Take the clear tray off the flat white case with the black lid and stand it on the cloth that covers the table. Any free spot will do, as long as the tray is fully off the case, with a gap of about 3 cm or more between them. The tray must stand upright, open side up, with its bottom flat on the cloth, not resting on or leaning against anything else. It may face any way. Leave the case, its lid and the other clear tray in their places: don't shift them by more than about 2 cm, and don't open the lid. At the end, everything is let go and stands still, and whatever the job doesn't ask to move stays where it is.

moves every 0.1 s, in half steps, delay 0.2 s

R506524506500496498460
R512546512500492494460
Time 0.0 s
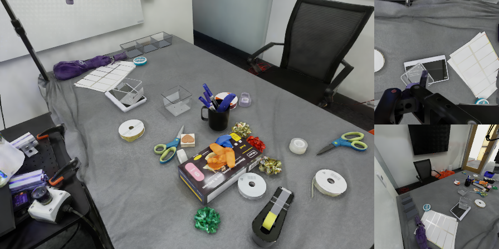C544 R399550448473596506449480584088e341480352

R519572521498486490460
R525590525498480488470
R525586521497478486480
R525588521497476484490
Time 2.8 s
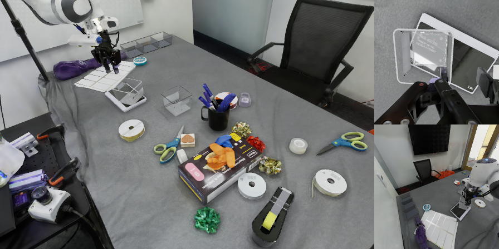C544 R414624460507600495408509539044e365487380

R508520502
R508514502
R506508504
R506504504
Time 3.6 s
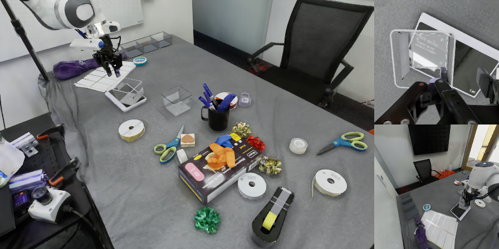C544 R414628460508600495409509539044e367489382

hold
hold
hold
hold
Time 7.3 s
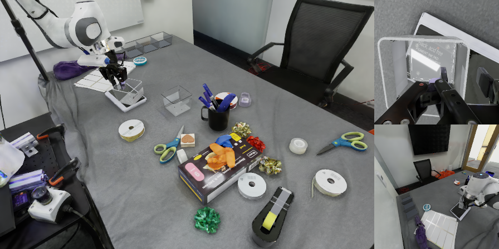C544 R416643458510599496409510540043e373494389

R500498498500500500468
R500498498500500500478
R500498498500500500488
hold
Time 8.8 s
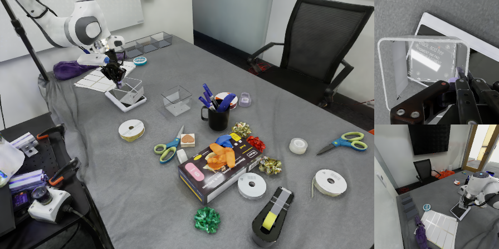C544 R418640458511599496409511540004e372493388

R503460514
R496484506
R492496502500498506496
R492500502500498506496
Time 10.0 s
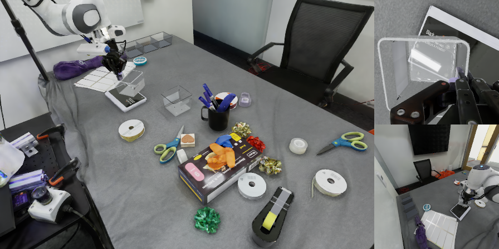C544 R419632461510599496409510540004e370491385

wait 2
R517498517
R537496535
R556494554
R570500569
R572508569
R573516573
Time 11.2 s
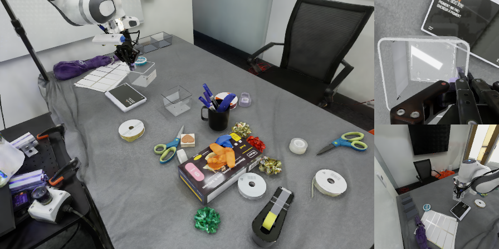C544 R433628474510599497409510540004e377497391

R581532575
R574550569
R564562560
R552568550
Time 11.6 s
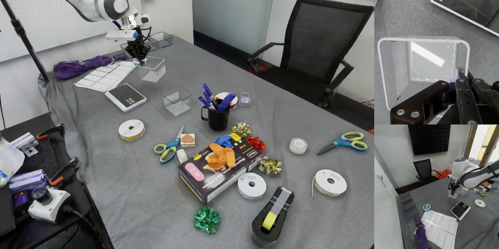C544 R443629484509599497409510540004e383505397

R539570535
R529564523
R521556515
R518546513
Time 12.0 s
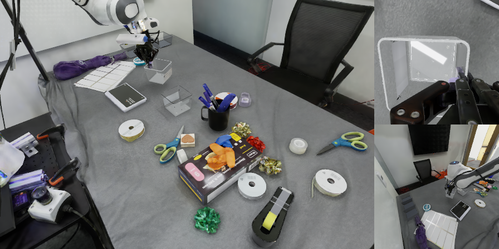C544 R449636490508600497409509541004e388514403

R516536511
R514534509
R514532509
R512534508
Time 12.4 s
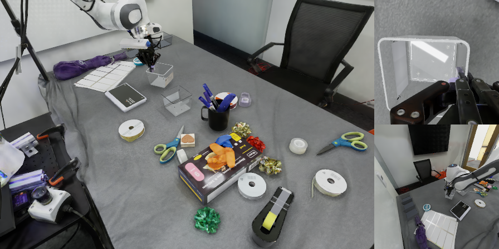C544 R450641491507600496409508541004e389518405

R514536509
R514532509500498494496
R514528509500498494496
R514522509500498494496
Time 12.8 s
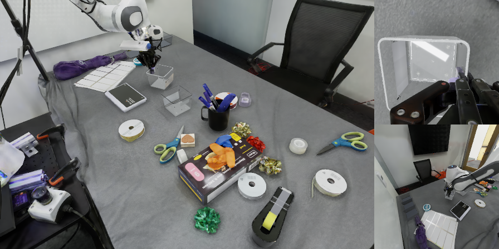C544 R449644490507600496409508541004e390519405

R514518509500498492496
R514518509500498492496
R514516509500498492496
R512516508500498494496
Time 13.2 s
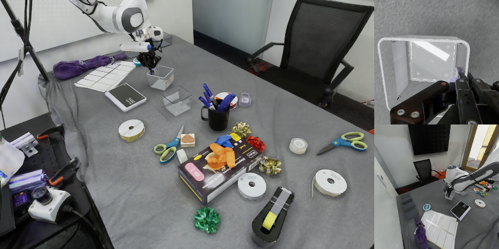C544 R450645491507600496409508541004e390520406

R508512506
R506506502
R504502500
R504502498
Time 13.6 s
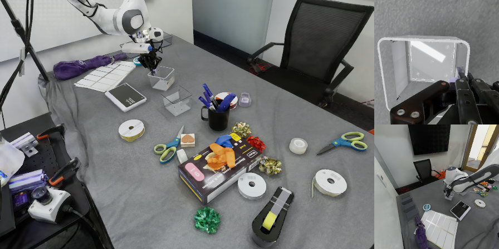C544 R451647492509600496409510540004e390522407

R502500498
R502500496
R500500498
hold
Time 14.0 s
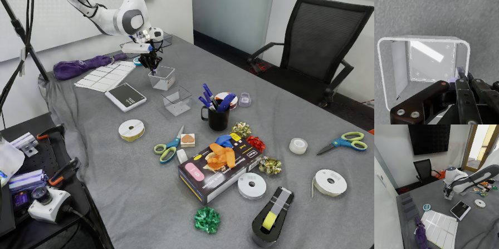C544 R451647492509599496409510540004e390522407

R500500498500502500540
R500500498500502500540
R500500498500502500540
R498500498500502500530
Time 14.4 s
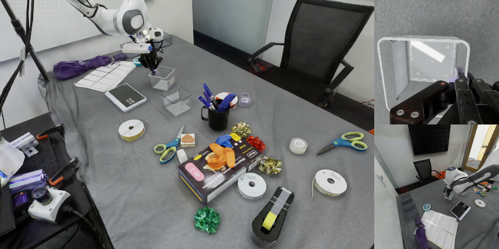C544 R451647492510599496409511540015e390522407

R498500500500502500520
R498500500500500500510
hold
hold
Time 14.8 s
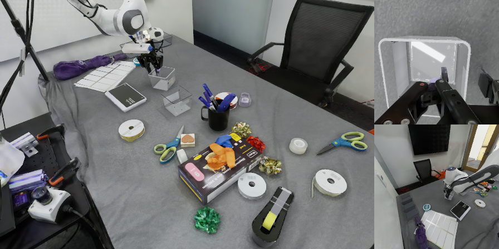C544 R452647492510599496409511540044e390522407

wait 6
R494474502
R492448502
R490408502
R486376499
R480362493
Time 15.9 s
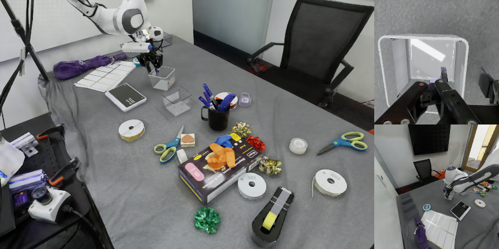C544 R451645493510599497409511540044e389521407

R476362489
R477402483496502506500
R479444481498502506500
R481480481498502508500
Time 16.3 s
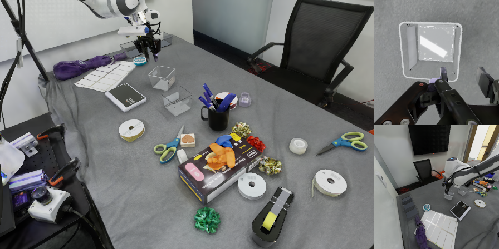C544 R451624495513599497409513540044e386513404

R481498481498502508500
R481500483498502508500
R483496485498502508500
R486494487498502506500
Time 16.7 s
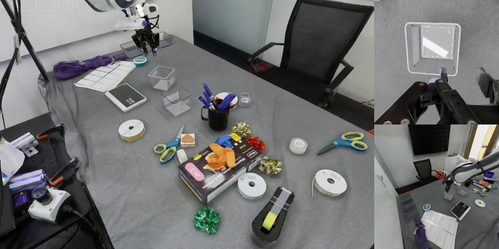C544 R450623494512599496409513540044e385511402

R490490490
R494490492
R498494496
hold
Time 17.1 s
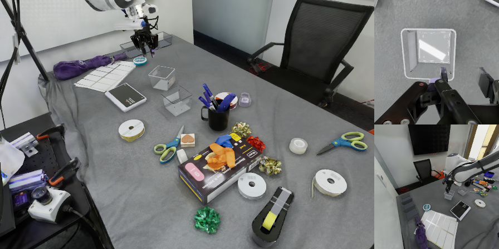C544 R449622493510599495410511541044e384510402

hold
R502504500
hold
hold
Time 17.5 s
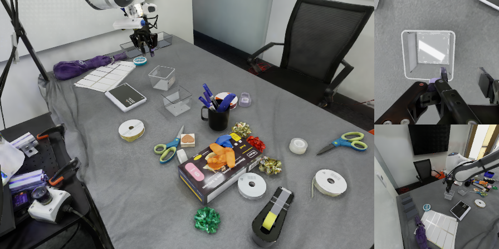C544 R448622492510599495409511541044e384510402

hold
hold
hold
hold
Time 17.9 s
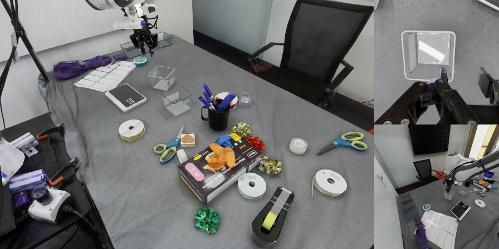C544 R448622492510599495409511541044e384510401

hold
hold
hold
hold
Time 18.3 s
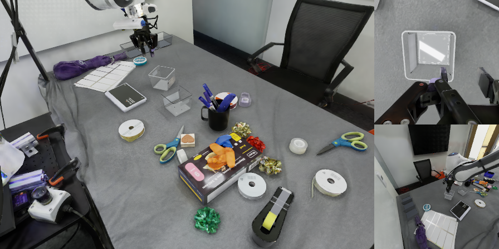C544 R449622492510599495409511541044e384510401

hold
hold
hold
hold
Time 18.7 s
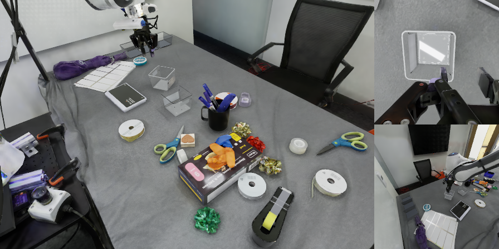C544 R449622492510599495409511541044e384510401

done
